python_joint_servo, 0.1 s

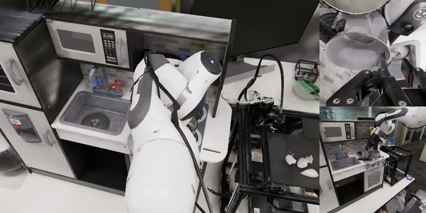R joints -3 12 2 -98 37 121 -82, 687 101 644, 25 52 -82, -90 45 1, 29. Camera 65 -31 1333, 67 10 -74, 15 -99 0
arm.servo_j([-0.059, 0.209, 0.043, -1.710, 0.651, 2.106, -1.426])
arm.gripper.move(0.029)

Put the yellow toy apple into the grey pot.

arm.servo_j([-0.058, 0.168, 0.037, -1.746, 0.654, 2.163, -1.363])
